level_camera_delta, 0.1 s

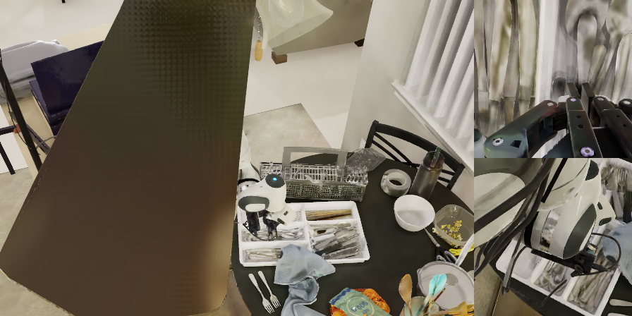R 136 1645 1135, 1 100 -1, -13 1 99, 10. Camera 1668, 0 72 69, 100 0 0

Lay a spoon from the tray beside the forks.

R497448500501500501490
